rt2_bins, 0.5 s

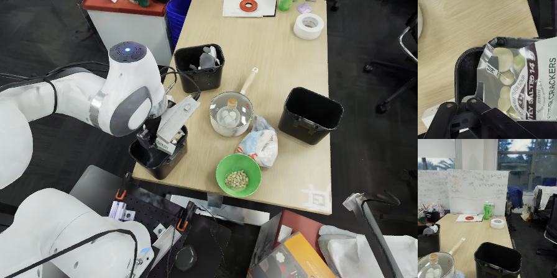R 325 9 210, 0 -3 -100, -98 18 0, 84. Camera 74 -262 885, 40 19 -90, 41 -91 -1

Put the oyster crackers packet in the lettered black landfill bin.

0 124 140 128 128 127 126 15
